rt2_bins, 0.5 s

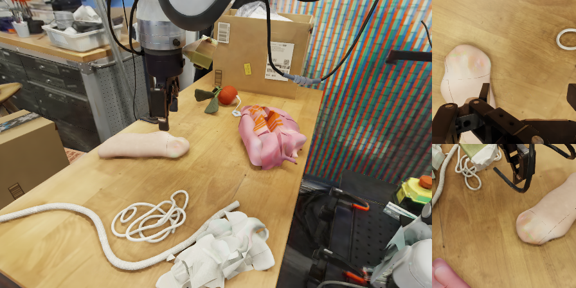R 626 151 161, 0 0 -100, -43 90 0, 84. Camera 291 539 447, 39 -72 -57, -87 -50 4

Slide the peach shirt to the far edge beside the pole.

0 128 128 128 128 128 128 0
